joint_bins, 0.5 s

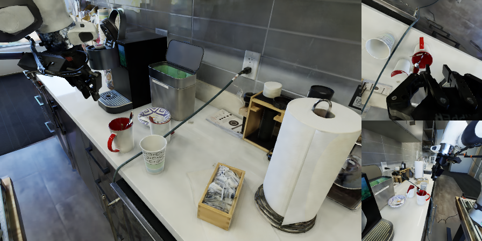R joints 11 -37 -4 -152 3 130 -22, 408 66 256, 23 11 -97, -46 89 -1, 35. Camera 249 -579 555, 52 66 -54, 79 -62 1

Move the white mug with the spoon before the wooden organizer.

156 147 89 124 138 148 38 101
